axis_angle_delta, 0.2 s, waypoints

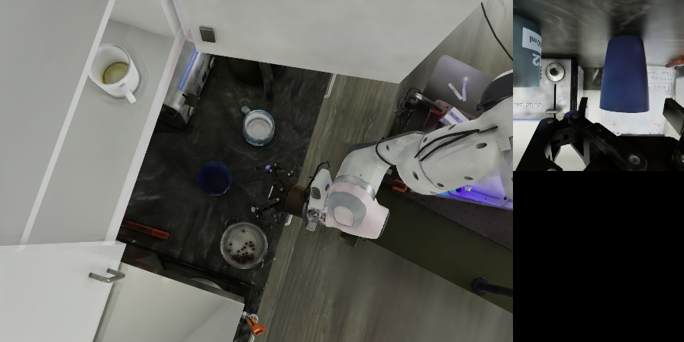R 513 337 101, 93 11 -34, -12 99 -2, 87. Camera 452 444 1462, 4 -11 -99, -90 -44 1

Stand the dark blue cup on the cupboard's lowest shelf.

position: 0.1 1.1 -1.1; rotation: 0.60 -0.32 0.73 2.2; gripper: 8.8
